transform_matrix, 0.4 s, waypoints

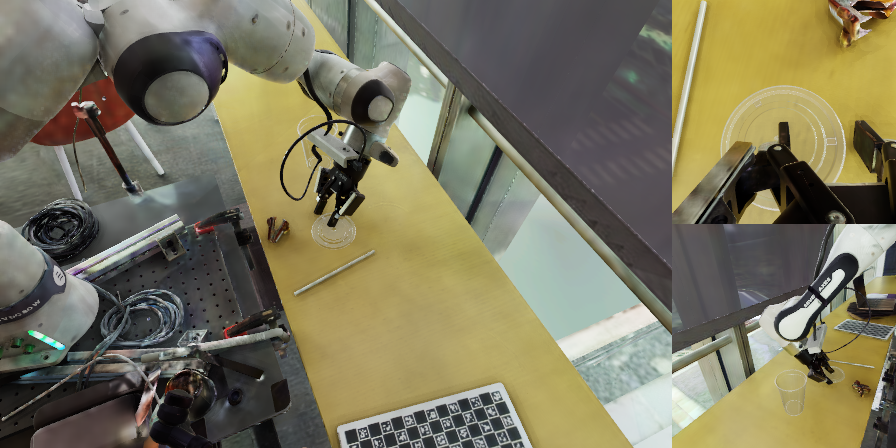R 534 83 18, -58 -32 -75, -27 94 -19, 53. Camera 356 -457 756, 21 56 -80, 94 -35 0
matrix: -0.771 -0.266 -0.578 0.534 -0.089 0.945 -0.316 0.083 0.630 -0.192 -0.752 0.018; gripper: 0.053

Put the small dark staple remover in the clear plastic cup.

matrix: -0.778 -0.137 -0.614 0.532 0.001 0.976 -0.219 0.082 0.629 -0.171 -0.759 0.046
